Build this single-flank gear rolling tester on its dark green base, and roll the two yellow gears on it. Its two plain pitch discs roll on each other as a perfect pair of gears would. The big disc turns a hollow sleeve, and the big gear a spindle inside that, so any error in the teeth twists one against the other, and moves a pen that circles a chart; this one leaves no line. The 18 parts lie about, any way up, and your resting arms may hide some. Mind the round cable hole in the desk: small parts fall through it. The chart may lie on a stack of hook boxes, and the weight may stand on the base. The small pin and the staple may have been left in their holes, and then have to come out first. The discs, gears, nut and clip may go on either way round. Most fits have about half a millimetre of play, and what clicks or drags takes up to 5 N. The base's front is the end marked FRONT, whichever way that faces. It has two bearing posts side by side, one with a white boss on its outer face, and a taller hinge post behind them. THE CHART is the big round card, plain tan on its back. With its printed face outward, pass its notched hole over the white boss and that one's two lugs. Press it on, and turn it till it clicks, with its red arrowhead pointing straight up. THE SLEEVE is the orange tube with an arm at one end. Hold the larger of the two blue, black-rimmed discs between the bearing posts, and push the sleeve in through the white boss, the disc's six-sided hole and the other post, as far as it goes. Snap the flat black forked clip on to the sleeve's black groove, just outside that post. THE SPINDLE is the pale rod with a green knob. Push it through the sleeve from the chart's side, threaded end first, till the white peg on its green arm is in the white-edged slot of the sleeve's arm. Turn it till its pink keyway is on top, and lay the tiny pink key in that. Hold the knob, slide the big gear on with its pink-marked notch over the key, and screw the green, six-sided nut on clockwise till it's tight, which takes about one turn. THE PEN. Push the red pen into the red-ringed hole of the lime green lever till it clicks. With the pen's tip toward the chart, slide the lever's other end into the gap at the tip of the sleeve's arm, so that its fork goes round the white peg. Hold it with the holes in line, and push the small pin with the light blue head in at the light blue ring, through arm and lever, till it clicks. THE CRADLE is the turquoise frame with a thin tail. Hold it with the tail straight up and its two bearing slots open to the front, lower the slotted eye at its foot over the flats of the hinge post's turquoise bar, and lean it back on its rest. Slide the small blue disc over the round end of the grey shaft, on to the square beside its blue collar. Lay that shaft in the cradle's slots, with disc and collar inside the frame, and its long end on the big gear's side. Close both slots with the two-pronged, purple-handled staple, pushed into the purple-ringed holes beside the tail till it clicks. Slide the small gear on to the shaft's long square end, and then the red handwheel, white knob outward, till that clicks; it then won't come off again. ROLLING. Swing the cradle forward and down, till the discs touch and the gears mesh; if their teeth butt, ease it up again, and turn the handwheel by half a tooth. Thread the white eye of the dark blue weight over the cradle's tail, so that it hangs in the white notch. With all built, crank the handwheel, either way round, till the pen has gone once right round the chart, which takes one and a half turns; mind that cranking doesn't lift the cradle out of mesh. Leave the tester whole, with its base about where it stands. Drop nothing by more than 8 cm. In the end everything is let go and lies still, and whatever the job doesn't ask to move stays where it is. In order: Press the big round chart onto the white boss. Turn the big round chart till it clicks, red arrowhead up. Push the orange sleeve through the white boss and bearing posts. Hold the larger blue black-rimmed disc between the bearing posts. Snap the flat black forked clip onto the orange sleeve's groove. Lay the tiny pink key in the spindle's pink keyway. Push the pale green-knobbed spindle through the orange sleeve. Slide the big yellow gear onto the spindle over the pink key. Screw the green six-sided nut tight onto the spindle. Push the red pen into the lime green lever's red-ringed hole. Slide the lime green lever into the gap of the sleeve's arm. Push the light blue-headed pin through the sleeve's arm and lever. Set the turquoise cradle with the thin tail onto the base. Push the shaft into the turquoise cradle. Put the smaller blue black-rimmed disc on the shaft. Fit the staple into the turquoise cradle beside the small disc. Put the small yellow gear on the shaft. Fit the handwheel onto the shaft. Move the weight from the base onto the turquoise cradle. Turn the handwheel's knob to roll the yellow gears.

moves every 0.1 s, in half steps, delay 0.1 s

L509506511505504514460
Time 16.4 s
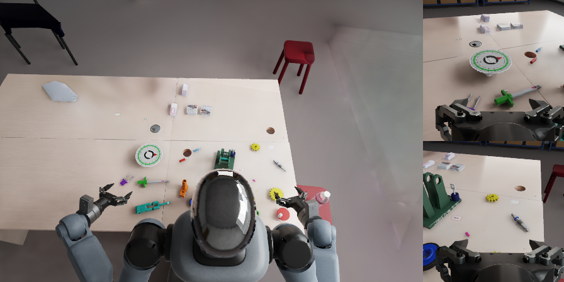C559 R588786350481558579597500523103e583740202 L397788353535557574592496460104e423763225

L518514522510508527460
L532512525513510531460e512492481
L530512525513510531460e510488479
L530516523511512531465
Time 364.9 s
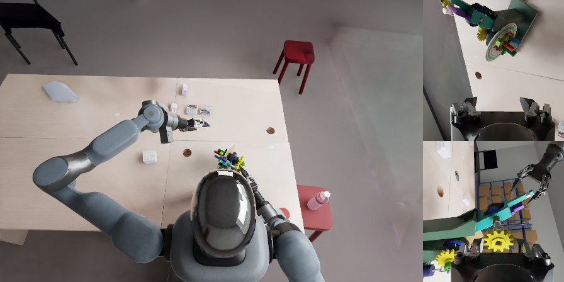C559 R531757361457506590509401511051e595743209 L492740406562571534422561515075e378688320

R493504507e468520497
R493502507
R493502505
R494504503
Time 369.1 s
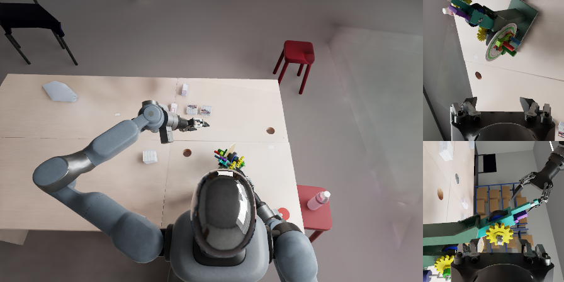C559 R528759360455504589506400507059e584747206 L492740406562571534422561515075e378688320

R556550505
R541560514492500497460
R530568521489498493460
R524564526489498493460
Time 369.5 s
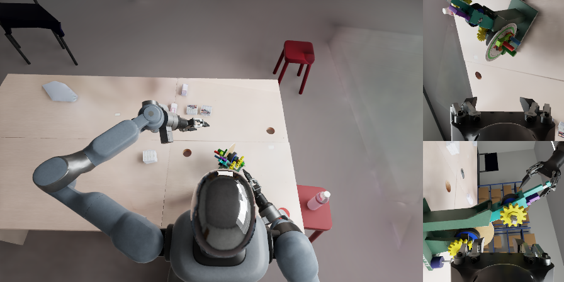C559 R536766362455505589506401509049e588746208 L492740406562571534422561515075e378688320

R519564530485498493476e509532533
R515566534483496490488
R515560536483496490500
R515562538481498490500
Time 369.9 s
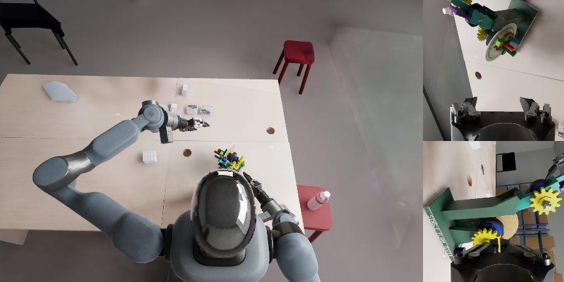C559 R541781368453519586499402521003e591753216 L492740406562571534422561515075e378688320

R513560537479496492500
R512558539479496492500
R514558540481496492500e511538559
R513560537480494494500e505538559
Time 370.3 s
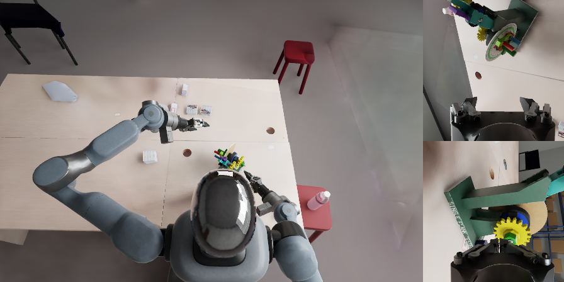C559 R543794376453535581492407536002e596760226 L492740406562571534422561515075e378688320

R513556535482494496500
R508534525490498497500
R503530516494498497500
R499534514494496497500
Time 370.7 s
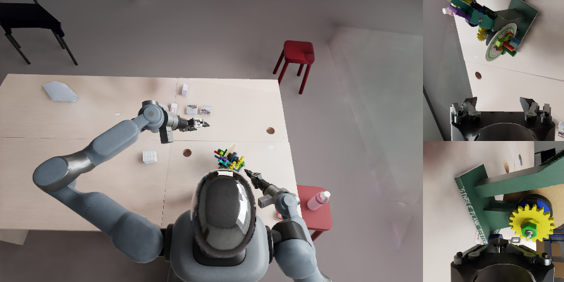C559 R545803382452544576489411545002e596766236 L492740406562571534422561515075e378688320

R503534514494496497500e486520525
R503526512494496497500e478520518
R503520512
R505514511498500500500
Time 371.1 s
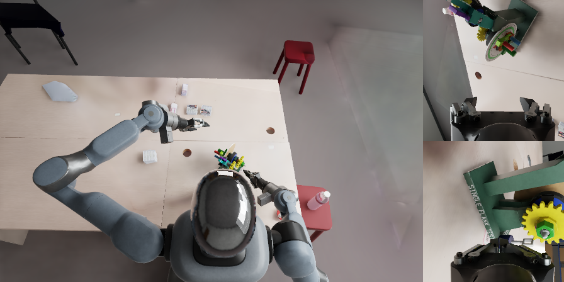C559 R545809384450547572487413548002e595769240 L492740406562571534422561515075e378688320

R501514506496498500500
R499512506
R499512506e485512511
R499516506498498500500e483512508
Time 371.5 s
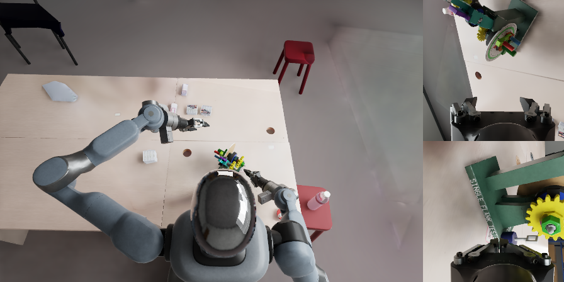C559 R546812386450549571486414549002e594770243 L492740406562571534422561515075e378688320

R501510506
R504502504
hold
hold
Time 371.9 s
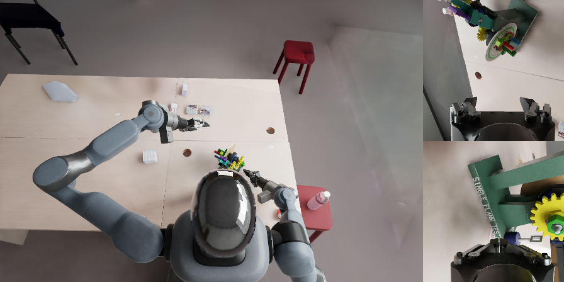C559 R545814386449549571486414549002e592772244 L492740406562571534422561515075e378688320

hold
R495506510
R490512519
R486514519
R487512515
R489506513e479514512
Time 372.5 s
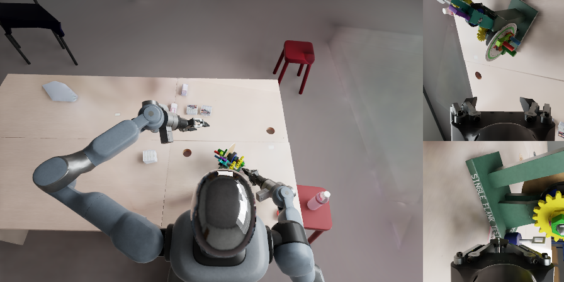C559 R544816390449549571485414549002e591773247 L492740406562571534422561515075e378688320

R489502509e477514510
R487496511500500500505
R483494512500498500505
R481492514502498502505
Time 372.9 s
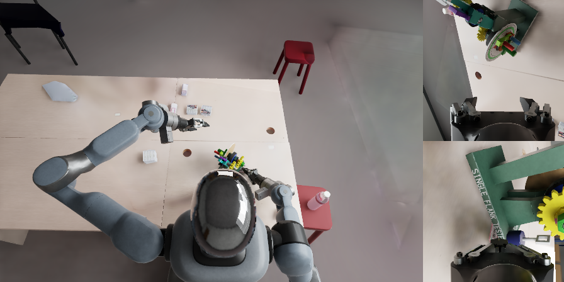C559 R544817391451551570484415551000e588775248 L492740406562571534422561515075e378688320

R479492514502498504506
R477492514502498504506
R500500500500500500506
R500500500500500500505
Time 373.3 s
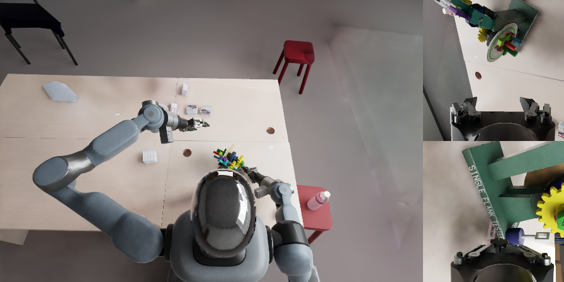C559 R544817393452552571484415551001e588776250 L492740406562571534422561515075e378688320

R499498490500500500505
R501498490500500500505
R501500494500500500505
R502500500500500500505
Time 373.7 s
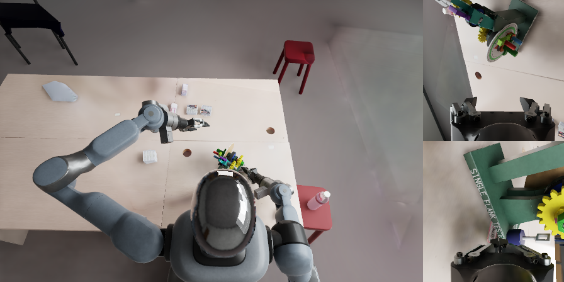C559 R544817392451551571484415551001e588775249 L492740406562571534422561515075e378688320

R502498500500500500505
R500498500500500500505
R503488492507498507500
R505476486513496511500
R499480484515498513500
R485482487517500514500
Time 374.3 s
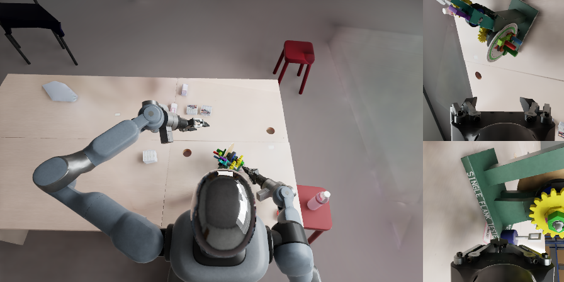C559 R544813391447543573489411544001e588774246 L492740406562571534422561515075e378688320

R475494492511500509500
R470504497505500507500e502498498
R465506505e503502508
R469510507
